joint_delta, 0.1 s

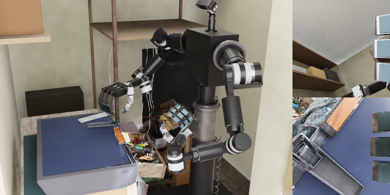R joints 125 -60 -141 -98 155 -39 -124, 469 -89 222, 0 1 -100, -99 12 0, 47, tips -112 -62 133, -113 -117 135, -88 -135 134, -64 -153 127. L joints -82 -46 -101 81 -119 -123 50, 304 226 289, 59 -58 56, -80 -40 44, 57, tips -113 60 135, -119 126 136, -94 144 135, -70 163 128. Camera 941 1675 976, -32 -88 -34, -94 34 0

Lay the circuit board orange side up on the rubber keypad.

R500526504468527489488499t500500500m500500500r500500500 L502496499505499505496499t500500500m500500500
